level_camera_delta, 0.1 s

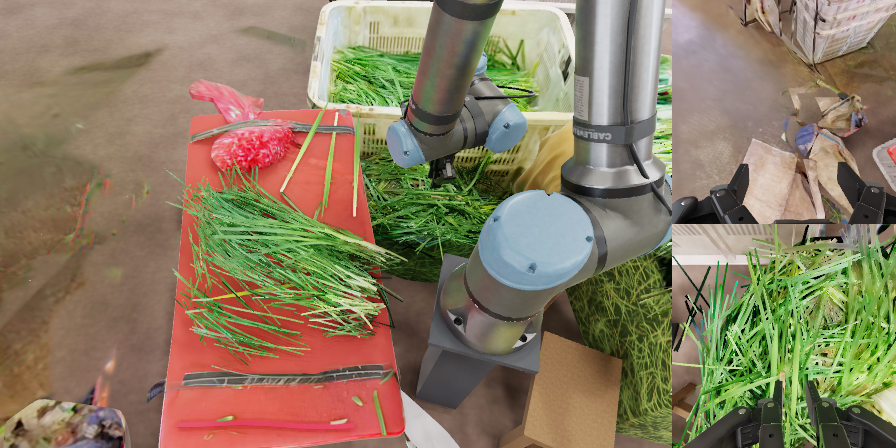R 226 825 677, 0 100 -1, -12 1 99, 25. L -322 266 -338, -47 87 14, 29 1 96, 87. Camera 1120, 0 83 56, 100 -1 0

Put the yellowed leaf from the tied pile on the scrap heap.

R497422499501500500499
